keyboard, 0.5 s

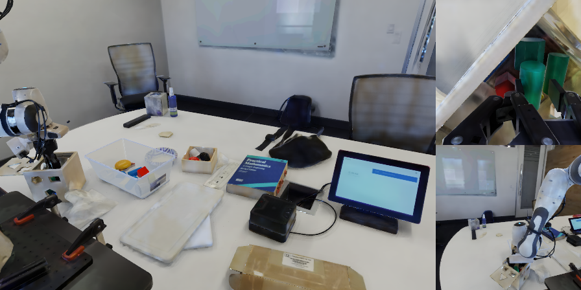R -641 566 885, 0 100 0, -70 0 71, 36. Camera 642, -1 45 89, 100 3 0

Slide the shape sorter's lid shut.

> a5 r83 s1 x35
